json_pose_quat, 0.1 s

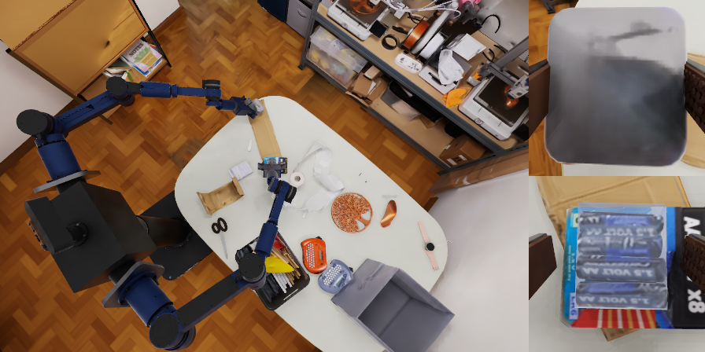R 654 -93 28, 31 40 -86, 77 -63 -1, 74. L 763 191 70, 61 -4 -79, -8 -100 -1, 66. Camera 413 -342 1341, 13 16 -98, 79 -61 0
{"right": {"position": [0.654, -0.093, 0.028], "rotation": [0.116, -0.873, -0.413, -0.234], "gripper": 0.074}, "left": {"position": [0.763, 0.191, 0.070], "rotation": [0.010, 0.946, -0.038, 0.322], "gripper": 0.066}}

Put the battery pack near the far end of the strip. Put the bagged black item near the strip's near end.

{"right": {"rotation": [0.115, -0.873, -0.412, -0.234], "gripper": 0.075}, "left": {"position": [0.776, 0.197, 0.043], "rotation": [0.011, 0.946, -0.035, 0.323], "gripper": 0.050}}
